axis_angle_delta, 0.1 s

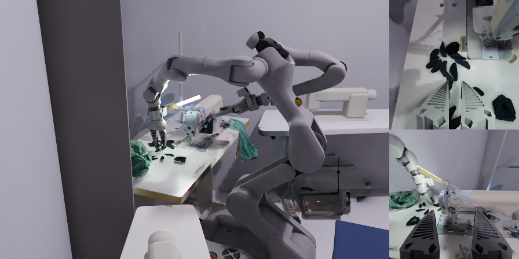R 282 -259 210, 93 1 -37, 2 -100 1, 119. L 560 -60 48, 2 -26 -97, -100 0 -3, 37. Camera -327 1667 840, 34 -87 -34, -93 -37 0

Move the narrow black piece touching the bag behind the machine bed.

right gripper: 11.9
left position: -0.4 2.3 0.4; rotation: 0.27 -0.02 -0.96 4.2; gripper: 3.7
